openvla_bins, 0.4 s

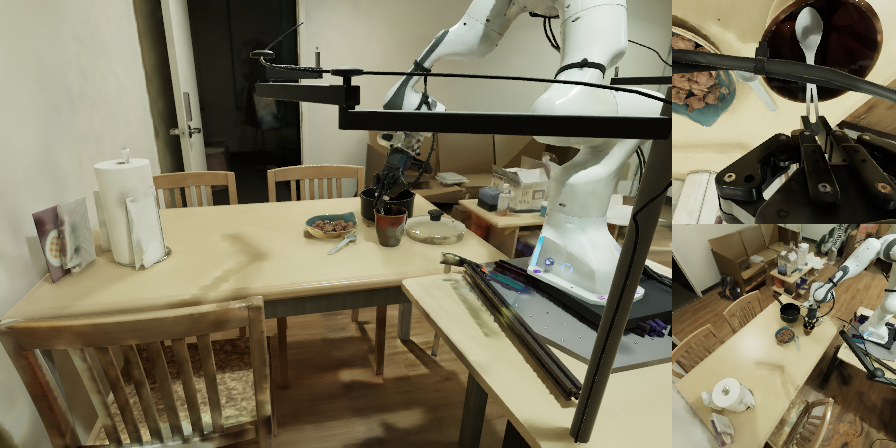R 133 -66 1188, -41 91 1, 59 28 -76, 12. Camera 509, 0 -94 -35

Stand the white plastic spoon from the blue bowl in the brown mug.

128 128 128 128 128 128 15
